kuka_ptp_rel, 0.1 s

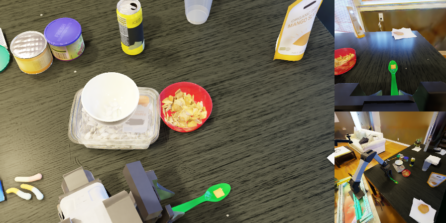R joints 3 137 79 -38 70 99, 389 -124 18, 1 -94 -33, -100 0 -3, 40. Camera 147 -3 788, 49 -22 -84, -42 -91 0

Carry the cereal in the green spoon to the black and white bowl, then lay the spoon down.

PTP_REL {A1 -0.07, A2 0.40, A3 0.15, A4 -0.31, A5 -0.06, A6 0.32}
